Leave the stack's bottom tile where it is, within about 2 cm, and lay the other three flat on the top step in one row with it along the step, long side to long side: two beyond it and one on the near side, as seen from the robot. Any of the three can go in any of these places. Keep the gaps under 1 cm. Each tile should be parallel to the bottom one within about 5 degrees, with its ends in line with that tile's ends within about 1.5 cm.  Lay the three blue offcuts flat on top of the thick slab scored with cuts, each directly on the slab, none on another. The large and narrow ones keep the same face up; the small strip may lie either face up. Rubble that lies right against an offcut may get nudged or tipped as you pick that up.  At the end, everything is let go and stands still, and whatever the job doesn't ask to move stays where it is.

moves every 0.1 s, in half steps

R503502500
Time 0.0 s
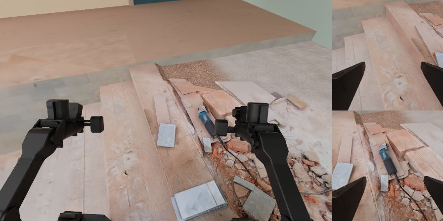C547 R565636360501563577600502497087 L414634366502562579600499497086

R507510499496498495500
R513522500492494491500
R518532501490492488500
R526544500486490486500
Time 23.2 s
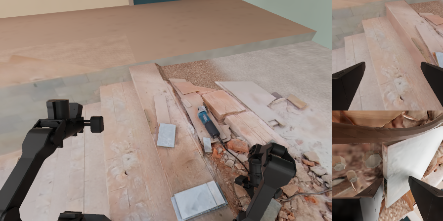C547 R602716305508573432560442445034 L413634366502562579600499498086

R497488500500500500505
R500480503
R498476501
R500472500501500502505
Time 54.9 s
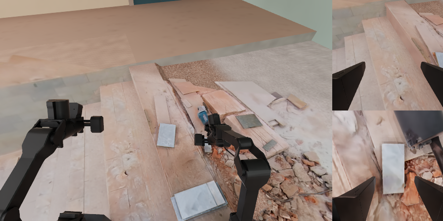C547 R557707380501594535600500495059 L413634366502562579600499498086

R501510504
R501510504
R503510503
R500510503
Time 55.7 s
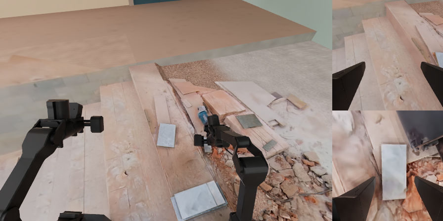C547 R557710382501594535600500494059 L413634366502562579600499498086

R500510503
R500508503
R501510502
R500508503
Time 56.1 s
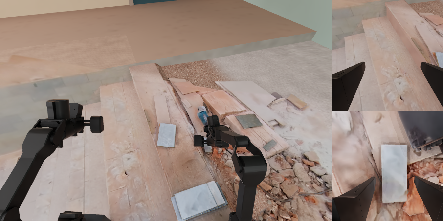C547 R557712382501594535600500494059 L413634366502562579600499498086

R501510504
R500512503
R500508503
R501506504
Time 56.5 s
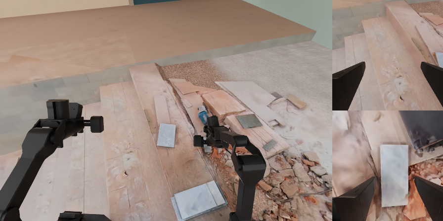C547 R557714383501594535600500494059 L413634366502562579600499498086

R501508504
R499508506
R499508506
R500506503
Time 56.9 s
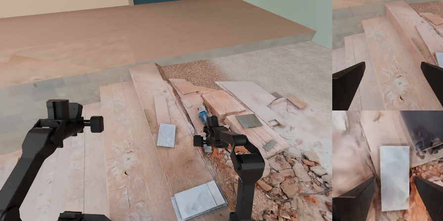C547 R557715384501594535600500494059 L413634366502562579600499498086

R501506502
R498508501
R500508500
R500508500
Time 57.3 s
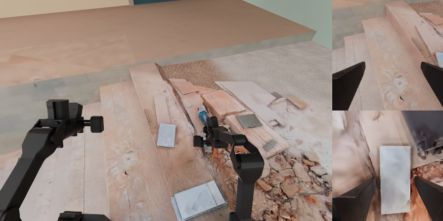C547 R557716384501594535600501494059 L413634366502562579600499498086

R502508499
R502510499
R499508498
R502504499
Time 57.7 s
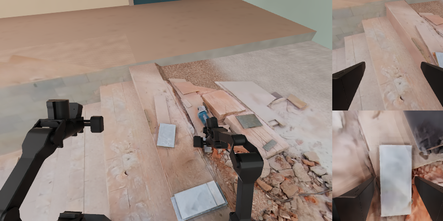C547 R557717384501594535600501495059 L413634366502562579600499498086

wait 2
R500504497
hold
R500502500500500500494
R500502500500500500494
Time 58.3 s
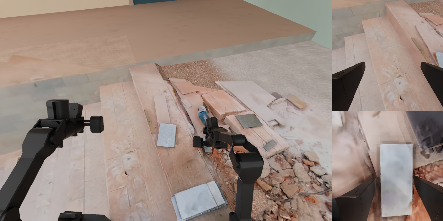C547 R557718384501594535600501495057 L413634366502562579600499498086

R500500500502500499488
R504500499500502497488
R502500499500500500488
R506498501500500500488
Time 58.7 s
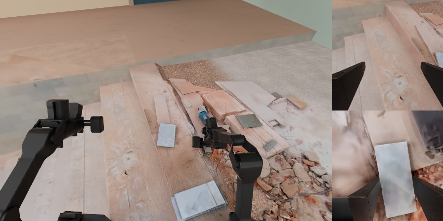C547 R555718384500594535600502496045 L413634366502562579600499498086

R506500501499502498494
R508500501499502498488
R504500499500502500494
R504500499502502499494
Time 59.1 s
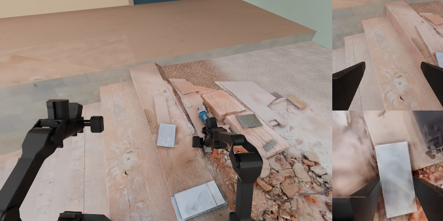C547 R555718384499594535600502496043 L413634366502562579600499498086

R498474501502500499494
R494450499499500498504
R493418501
R487400500
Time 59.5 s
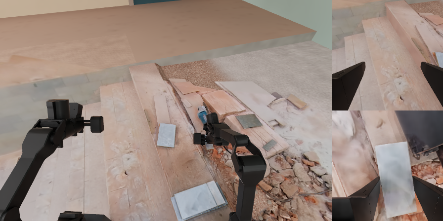C547 R556707384502594534600499494043 L413634366502562579600499498086

R499398498
R514396502
R511438501
R501478502
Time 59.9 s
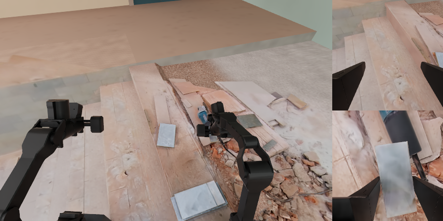C547 R558691384502594535600500494043 L413634366502562579600499498086

R493502501
R493500501
R493498501
R493498501
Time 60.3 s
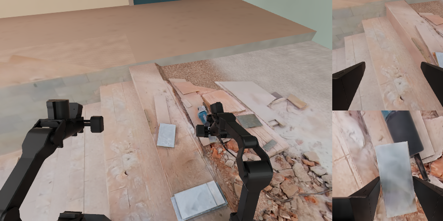C547 R558692384502594534600500495043 L413634366502562579600499498086

hold
hold
hold
R511500507500504500500
R539502523502514499500
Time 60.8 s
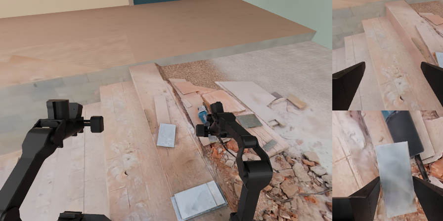C547 R559691385502594535600500493043 L413634366502562579600499498086

R581504543500526500500
R624508555501540502500
R656514557501548502500
R681520547500554500500
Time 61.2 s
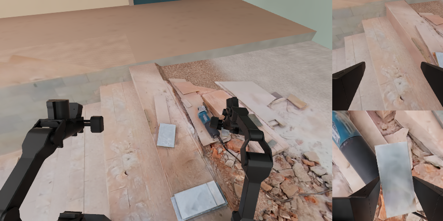C547 R584694395511594533594501466043 L413634366502562579600499498086

R694526531500554500500
R697530511500554500500
R684532493500550500500
R661530480500544500500
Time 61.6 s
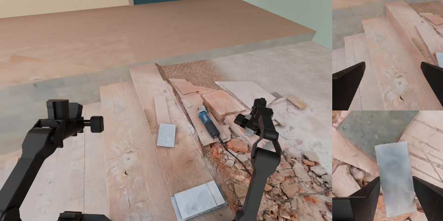C547 R622700397522594527575501434043 L413634366502562579600499498086

R622526476500534500500
R573516482500520500500
R528508493500508500500
R504502499
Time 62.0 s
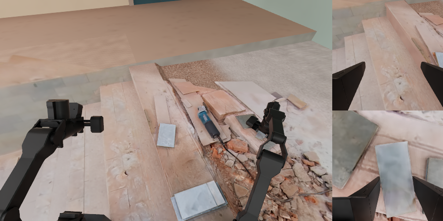C547 R635703394526594524566501425043 L413634366502562579600499498086

hold
hold
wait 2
R501504502
R501504502
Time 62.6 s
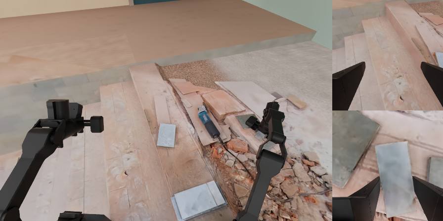C547 R635704394526594524567501425043 L413634366502562579600499498086

R500506500
R499512498
R502512499
R500510500
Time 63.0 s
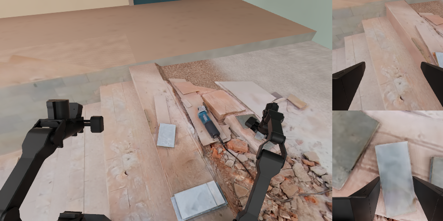C547 R635705394526594524567501425043 L413634366502562579600499498086

R500510500
R502508499
R502508499
R499510498
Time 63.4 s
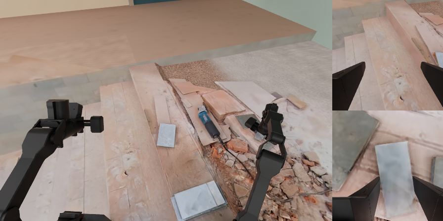C547 R635707394526594524567501425043 L413634366502562579600499498086

R498510501
R500510500
R500500500
R500500500
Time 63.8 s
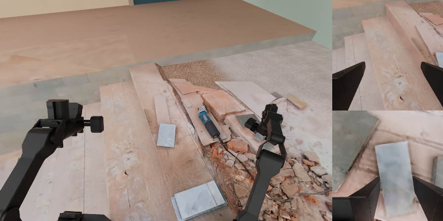C547 R635708394526594524567501425043 L413634366502562579600499498086

hold
R503502497
R502500499500500500517
R500500500500500500517
